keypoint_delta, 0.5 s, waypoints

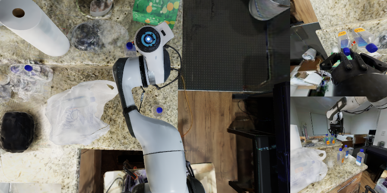R 35 805 324, 7 94 33, -98 0 19, 31. Camera 1091, 2 99 11, 100 -2 0

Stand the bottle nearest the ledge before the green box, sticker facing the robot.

R500500500528500494470500506
